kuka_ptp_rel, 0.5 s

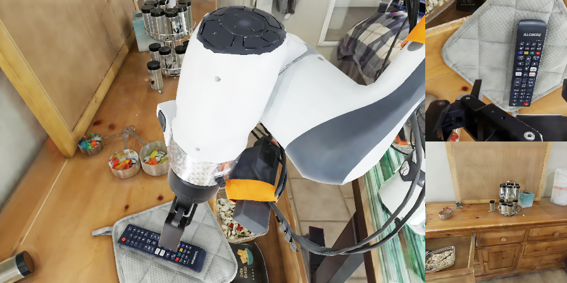R joints 8 5 23 -132 -20 146 50, 496 281 116, 24 -2 -97, 5 100 -1, 88. Camera 382 513 536, 18 -70 -69, -97 -25 0

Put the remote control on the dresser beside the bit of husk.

PTP_REL {A1 0.76, A2 2.74, A3 -0.24, A4 1.77, A5 -2.31, A6 0.34, A7 2.24}
